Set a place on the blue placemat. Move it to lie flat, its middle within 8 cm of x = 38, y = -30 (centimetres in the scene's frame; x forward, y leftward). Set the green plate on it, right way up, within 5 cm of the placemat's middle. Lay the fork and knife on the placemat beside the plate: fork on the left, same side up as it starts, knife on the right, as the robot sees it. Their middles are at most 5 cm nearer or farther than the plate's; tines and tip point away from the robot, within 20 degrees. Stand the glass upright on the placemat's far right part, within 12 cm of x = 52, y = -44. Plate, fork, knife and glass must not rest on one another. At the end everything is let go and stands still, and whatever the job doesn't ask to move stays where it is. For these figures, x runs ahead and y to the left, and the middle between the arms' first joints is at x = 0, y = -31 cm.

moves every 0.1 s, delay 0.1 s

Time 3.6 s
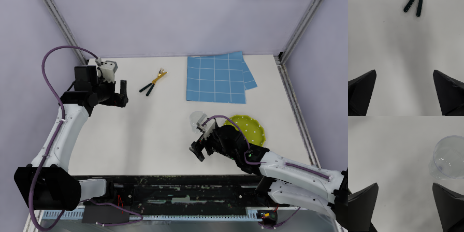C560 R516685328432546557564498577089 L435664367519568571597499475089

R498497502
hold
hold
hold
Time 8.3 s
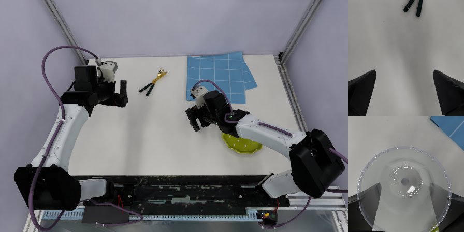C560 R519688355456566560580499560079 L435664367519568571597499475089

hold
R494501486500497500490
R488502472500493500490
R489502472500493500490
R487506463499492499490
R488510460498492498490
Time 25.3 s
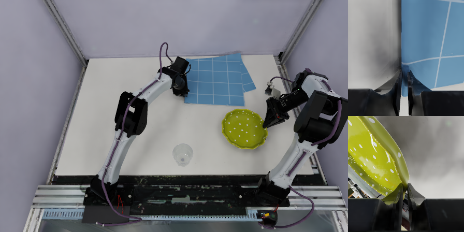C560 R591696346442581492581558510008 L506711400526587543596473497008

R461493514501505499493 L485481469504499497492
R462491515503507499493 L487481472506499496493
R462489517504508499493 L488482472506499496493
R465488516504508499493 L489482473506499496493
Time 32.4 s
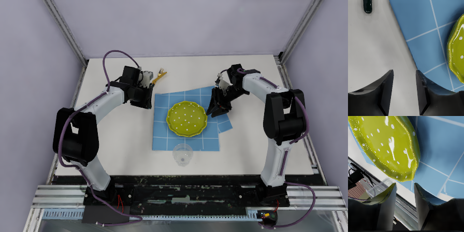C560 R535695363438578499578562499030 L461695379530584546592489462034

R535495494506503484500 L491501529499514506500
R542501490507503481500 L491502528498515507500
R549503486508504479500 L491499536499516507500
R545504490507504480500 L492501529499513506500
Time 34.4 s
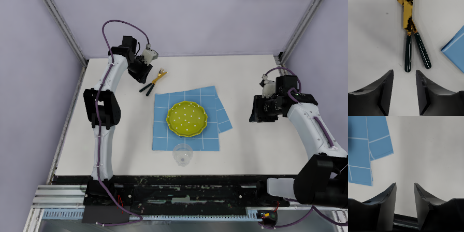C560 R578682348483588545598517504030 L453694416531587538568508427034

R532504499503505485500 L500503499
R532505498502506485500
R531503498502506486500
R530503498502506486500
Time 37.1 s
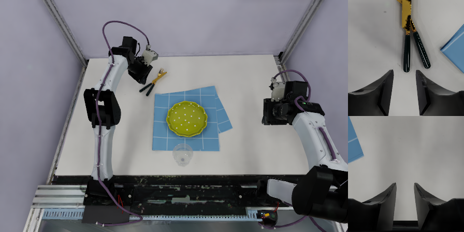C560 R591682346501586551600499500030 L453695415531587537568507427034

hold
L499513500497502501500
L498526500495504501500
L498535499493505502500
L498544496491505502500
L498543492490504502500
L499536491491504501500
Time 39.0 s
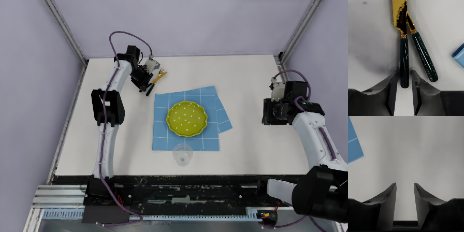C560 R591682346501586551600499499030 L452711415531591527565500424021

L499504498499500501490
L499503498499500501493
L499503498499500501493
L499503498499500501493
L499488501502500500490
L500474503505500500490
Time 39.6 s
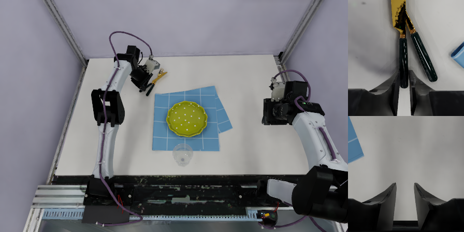C560 R591682346501586551600499499030 L452711414531591526564500424013

L500459505508500499490
L501446507511500499490
L501446507511500499490
L501448507511500499490
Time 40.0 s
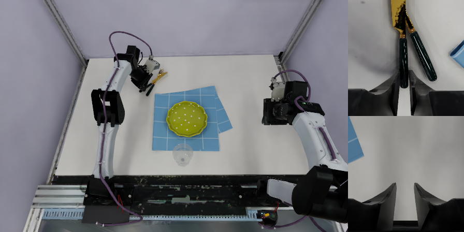C560 R591682346501586551600499499030 L452711414531591526564499423013

L501452508511500499490
L501457508510500499490
L501461508509499499490
L501462508509499499490
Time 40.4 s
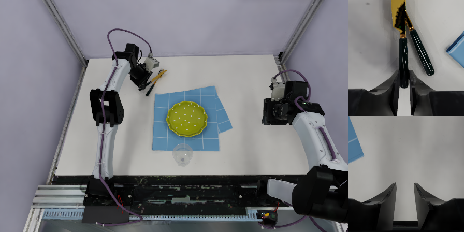C560 R591682346501586551600499499030 L452707414532591527564501423013

L501463508509499499490
L501467507508499499490
L501477506506500499490
L500492504
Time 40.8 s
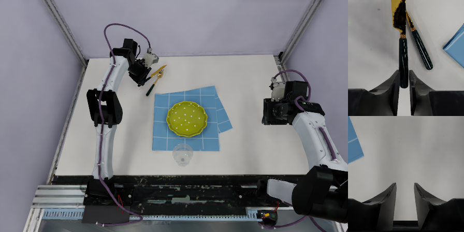C560 R591682346501586552600499499030 L452698415532589533564505424013

L500505503
L500510502
L500510502
L500509502
L500509501
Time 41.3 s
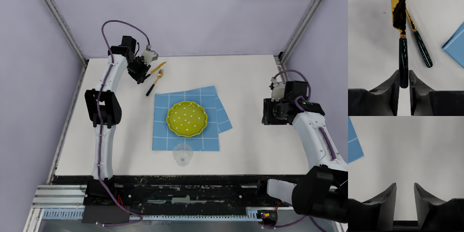C560 R591682346501586551600499499030 L452695416533588535564507424013

L500509501
L500509500
L500509500
L500506500
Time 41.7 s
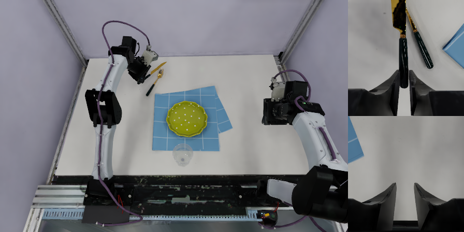C560 R591682346501586551600499499030 L452697416533588535564507424013

L500502500
hold
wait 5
L511496491500497500490
L522493482499494499490
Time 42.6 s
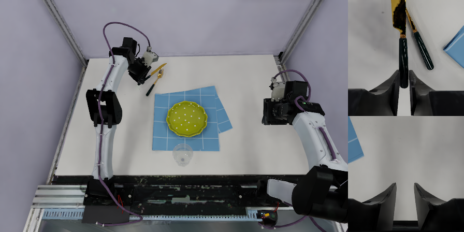C560 R591682346501586551600499499030 L453698416533588534564506424013

L532489472499491499490
L540473473503489498490
L545460478507488498490
L544459481509487497490
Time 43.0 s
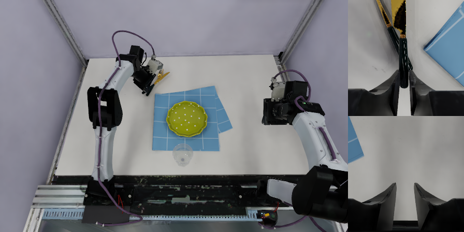C560 R591682346501586551600499499030 L460704406530591528569500427013

L539467480507485498490
L536477476504484498490
L524482484503487499490
L524484483503487499490
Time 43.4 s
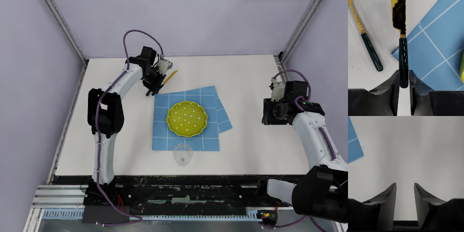C560 R591682346501586551600499499030 L472698398529590534575501434013

L526483482504487499490
L531483475504486498490
L525480482505489498490
L529479482505489498490
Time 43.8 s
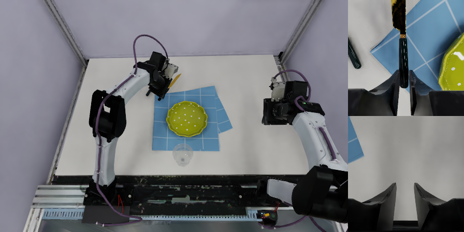C560 R591682346501586551600499499030 L480699391526590535581500441013

L528480482505487498490
L530483477504485498490
L522485481503488499490
L526483480504488498490
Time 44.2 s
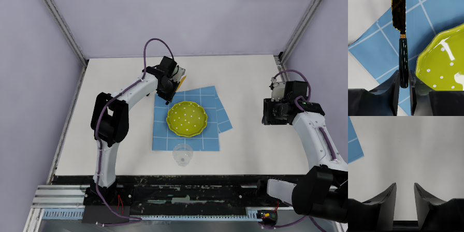C560 R591682346501586551600499499030 L489698385524590537585499448013

L527483480504487498490
L530483476504485498490
L522483482504488498490
L525483479504488498490
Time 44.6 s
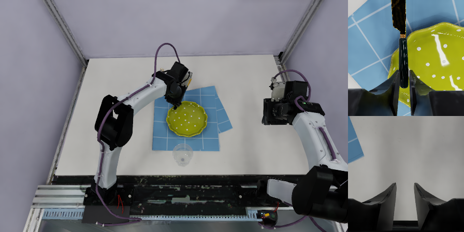C560 R591682346501586551600499499030 L499698378522590538589498455013

L524484478503487498490
L527484475503485499490
L520484481503487499490
L523484478503488499490
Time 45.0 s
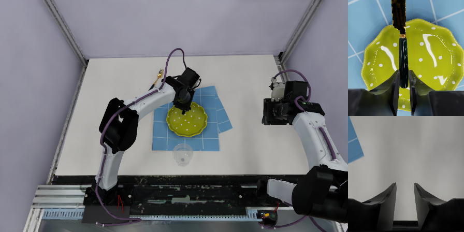C560 R591682346501586551600499499030 L508698371520590540593496462013

L523484479503486499490
L528485477503485499490
L520486483503487500490
L522492480502488501490
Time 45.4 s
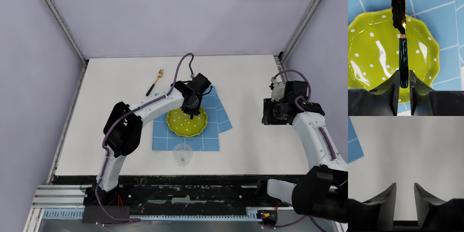C560 R591682346501586551600499499030 L517695364520589542595493470013

L521499478500486502490
L525503475500485503490
L516504481500487504490
L518503477500488504490
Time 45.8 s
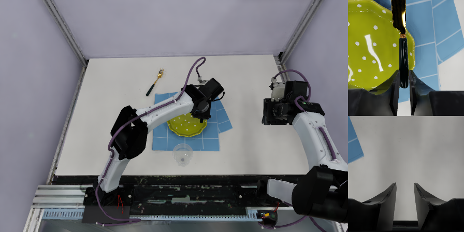C560 R591682346501586551600499499030 L527694358518588543597490478013

L518501477500487504490
L523500475501485503490
L514501481501487504490
L512510477500488506490
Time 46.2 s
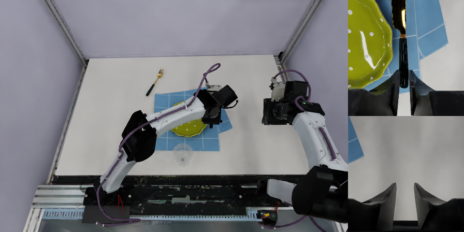C560 R591682346501586551600499499030 L536694351516589543598488486013

L509514479500488507490
L509515483500488507490
L500520489500490509490
L492521491500493510490
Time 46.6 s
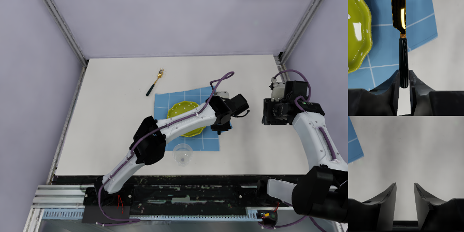C560 R591682346501586551600499499030 L543697345513590542599489494013

L487519496501495510490
L486515499502496509490
L488511500502497508490
L488512500502498508490
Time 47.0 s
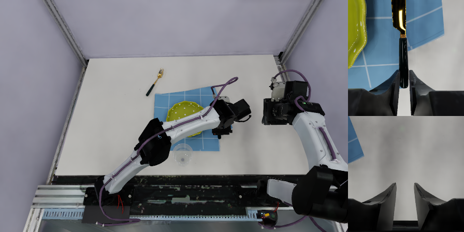C560 R591682346501586551600499499030 L543702343508591540600492497013

L488513499502498509490
L487514499501498510490
L487514499501498510490
L488512500501498509490
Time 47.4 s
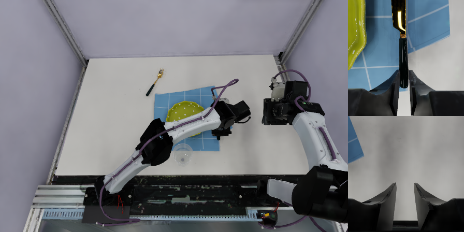C560 R591682346501586551600499499030 L543705342506592539600495497013

L488507500502498508490
L489502500503498507490
L491499501503498506490
L491499501503498505490
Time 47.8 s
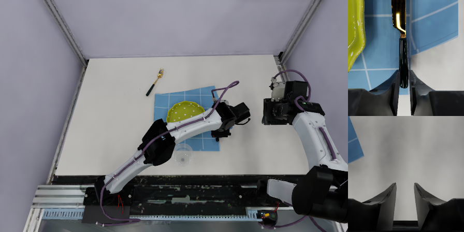C560 R591682346501586551600499499030 L542708342503593537600498497013

L491499501504498505490
L490501501503498506490
L490501500503499506490
L492501499502499505490
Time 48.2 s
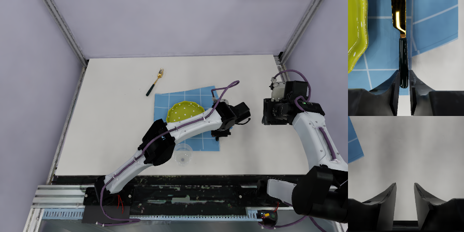C560 R591682346501586551600499499030 L541707343501592539600499499013

L496501499501500503490
hold
hold
L502500500
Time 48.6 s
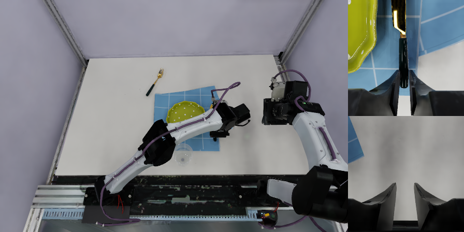C560 R591682346501586551600499499030 L539708342497592540600503499013

L503499501
L502498501
L502499500
hold
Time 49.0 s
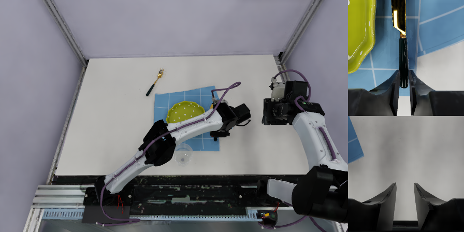C560 R591682346501586551600499499030 L540707342497592540600503499013

hold
L500505499
L500509500
L500509499500500499514
L500509499500500499513
L501505500500500499512
